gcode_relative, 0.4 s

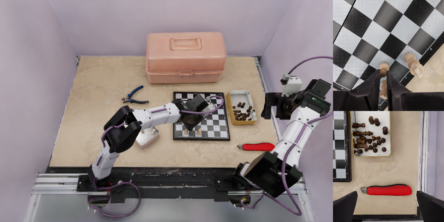R 233 -433 225, 57 0 -82, 0 -100 0, 89. L 260 -114 53, 26 -39 -88, -83 -55 0, 10. Camera -162 13 956, 49 0 -87, -1 -100 0

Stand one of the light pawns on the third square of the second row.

T2 G91 G1 X-1.4 Y-0.7 Z-0.2 A0.0 B0.1 C-0.1 S0.0
